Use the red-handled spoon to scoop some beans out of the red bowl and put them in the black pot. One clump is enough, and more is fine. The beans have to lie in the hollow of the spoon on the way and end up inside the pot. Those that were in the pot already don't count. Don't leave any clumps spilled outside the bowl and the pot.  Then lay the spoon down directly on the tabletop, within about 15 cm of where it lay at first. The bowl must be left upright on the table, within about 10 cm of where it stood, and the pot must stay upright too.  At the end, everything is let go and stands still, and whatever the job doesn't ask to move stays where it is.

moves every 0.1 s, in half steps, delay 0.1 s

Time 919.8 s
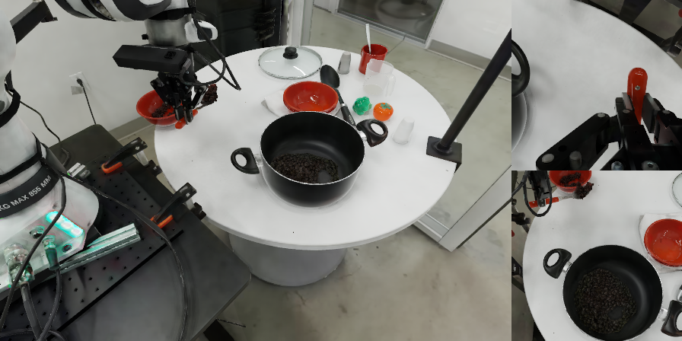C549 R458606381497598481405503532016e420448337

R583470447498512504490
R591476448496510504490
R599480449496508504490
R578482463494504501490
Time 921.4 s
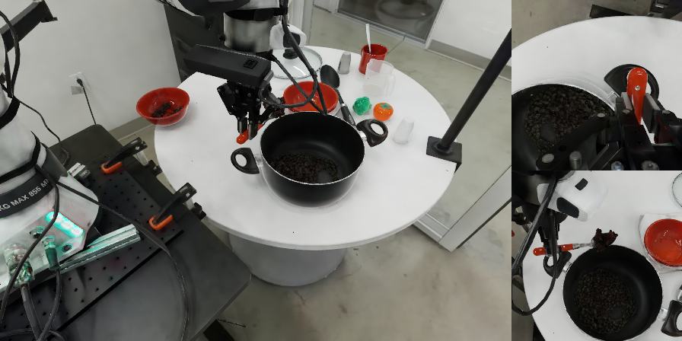C549 R496599359492598482413502550016e428450337

R602508461485506513490
R601516467481506514490
R601524473478504516490
R587538490474502522490
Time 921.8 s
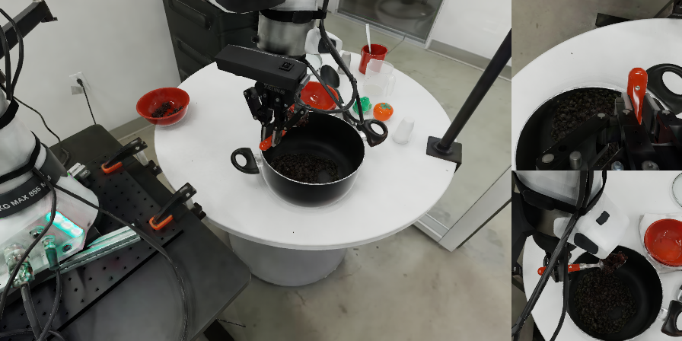C549 R508598353487597477416502555016e433455346

R576552505470500525490
R560566520465498529490
R549576531463496529490
R539578534459496532490
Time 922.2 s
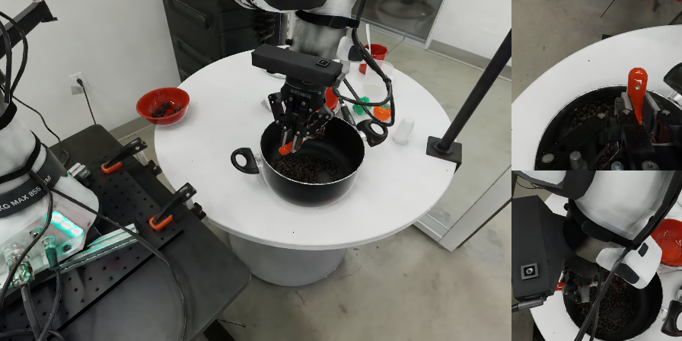C549 R516603353478591464417502555016e441465360

R533576533457500534490
R528552527455502536490e581650586
R524532520453502536490
R519510510453502536490
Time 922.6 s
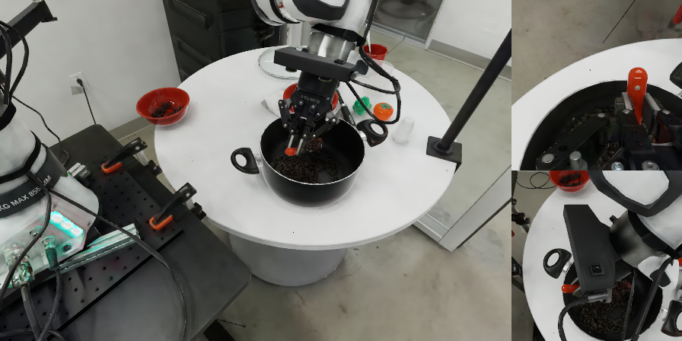C549 R517608356466577445416502554016e448480372

R514494501451502536490
R508486499450502538490
R504486498450502538490
R502490498452502538490
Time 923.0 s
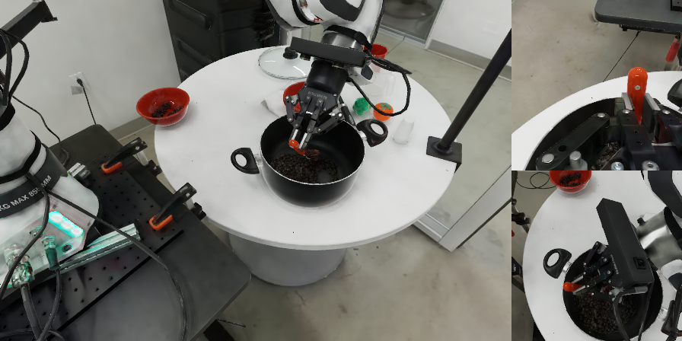C549 R518602355456555430416502555015e454494378

R500496496452500538490
R497502494452500538490
R493506493454500540490
R494518497469502533490
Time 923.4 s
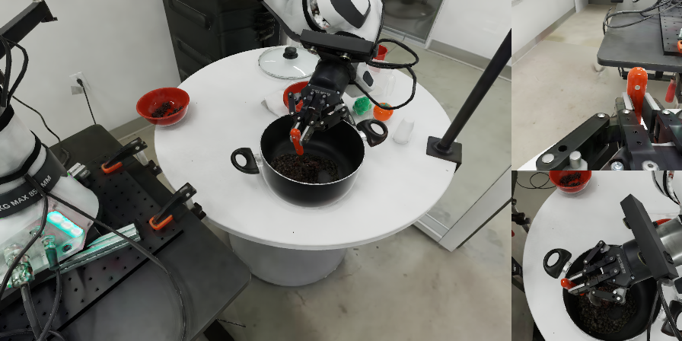C549 R517596353450533420416505555016e458506380

R498528504484502527490
R499530506494502520490
R499524508501502516490
R495520508503502514490
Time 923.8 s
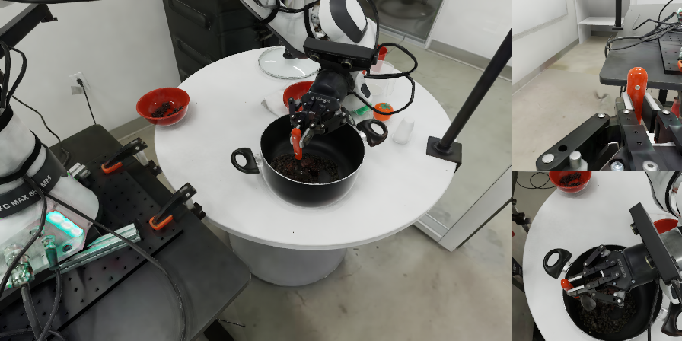C549 R518597352448520417416506554016e461517381

R493520507503502514490
R495522508503502512490
R499518508501500508490
R501512508
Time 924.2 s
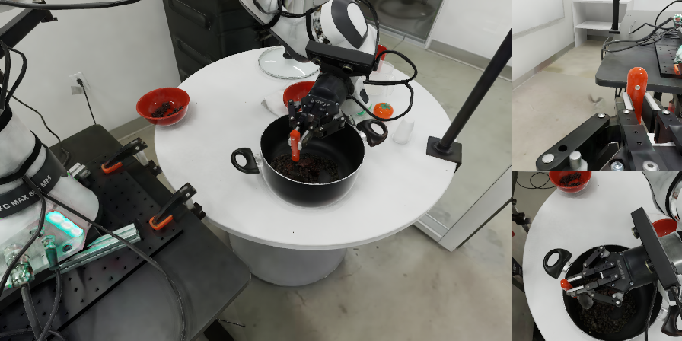C549 R516599352446517418416500555016e463520380

R503504508
R501498508
R499494506
R500496502
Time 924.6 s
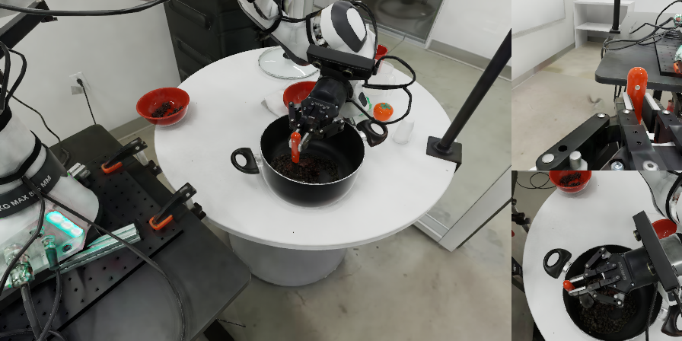C549 R517600353447517417416500554016e463523379

R498496500
R496498498
R496498498
R496498498
R496498498
R496498498
R496498498
R496498498
R496498498
R496498500
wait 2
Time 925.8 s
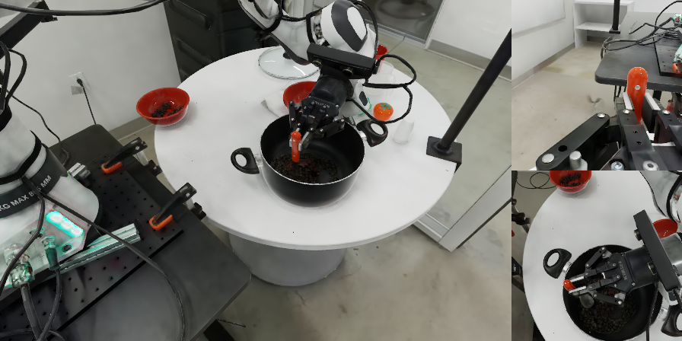C549 R517599353446517417416500554016e463522379

hold
hold
hold
hold
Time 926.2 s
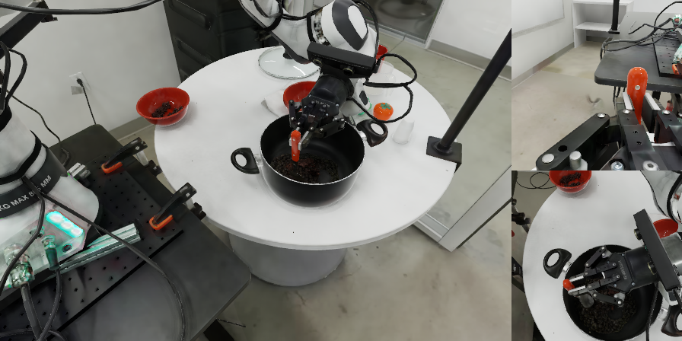C549 R517599353446517418416499555016e463522379

R500504502
hold
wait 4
R506482503509500493490
R509460507515500489490
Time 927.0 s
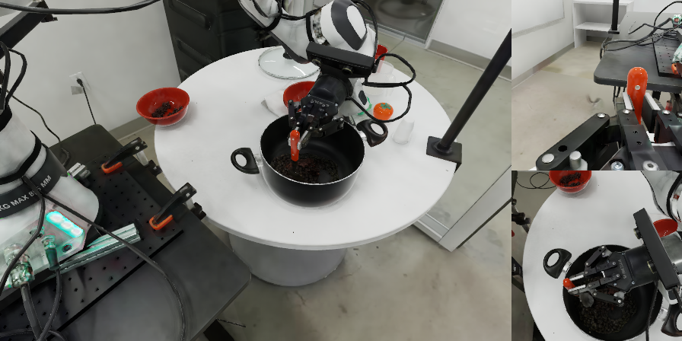C549 R517599353447518417416500554016e462519380

R504428520528500482490
R497402532538500477490
R476404540545498474490
R456414542549498472490
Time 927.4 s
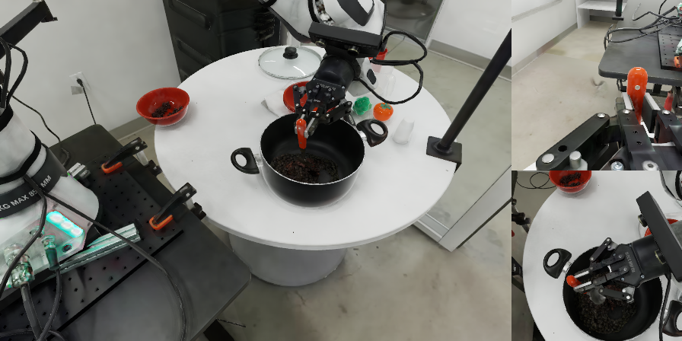C549 R520589357451535420415501553016e458505379

R430438546547498474490
R411460546542498478490
R410476542536498483490
R412494542534496483490
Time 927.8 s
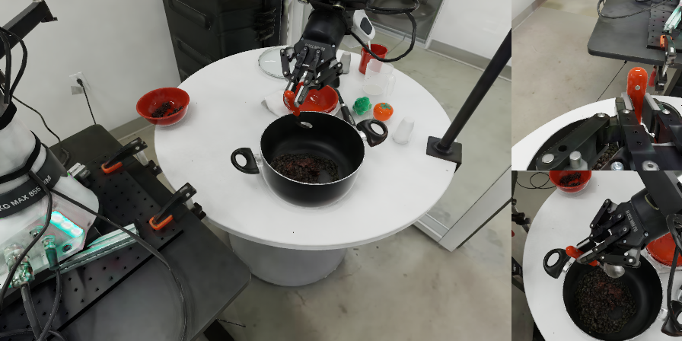C549 R511581366457557430415501552016e446482376

R420506545534496481490
R428512546532496483490
R433518550532498483490
R437524554532498481490
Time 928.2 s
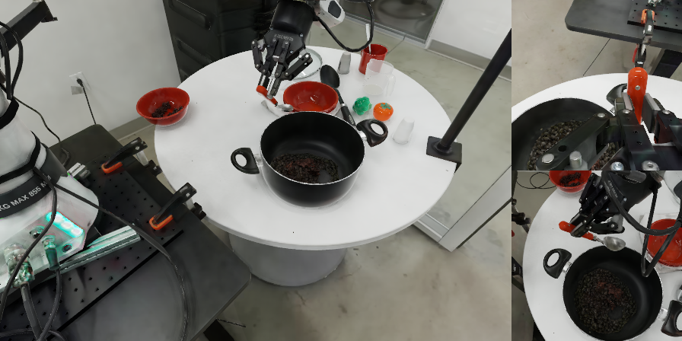C549 R500584374464571439414500551016e436469370

R443528557532496481490
R444530561532496481490
R446532565532496483490e471454445
R450532568532496483490
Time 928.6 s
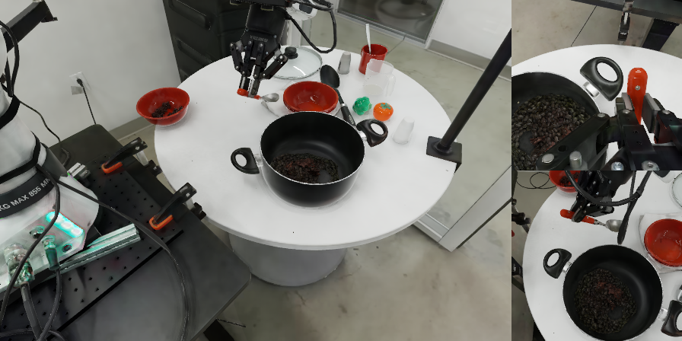C549 R491591383472582450413501550016e430462365

R468520547525496488490
R472520548525496488490
R473524554525496486490
R470532566528496484490
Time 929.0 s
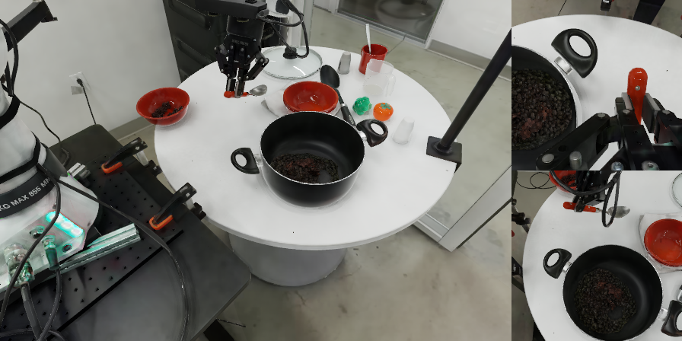C549 R484596391479590461413500549016e427459361

R477522552521496488490
R477528552521496488490
R479534556523494488490
R476542564527494486490
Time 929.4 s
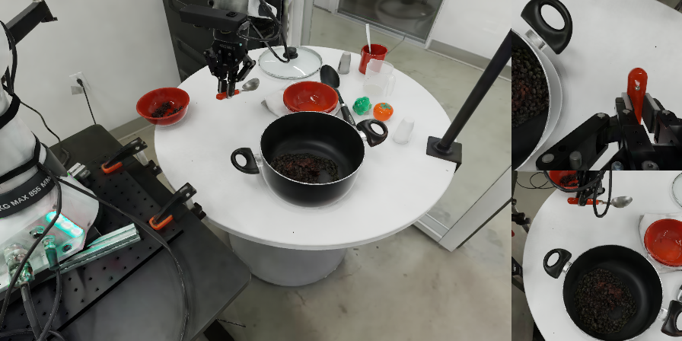C549 R478602400485595472412500548016e424458360

R483530549521494490490
R488540547521494488490
R494550548521494488490
R493566552525492486490
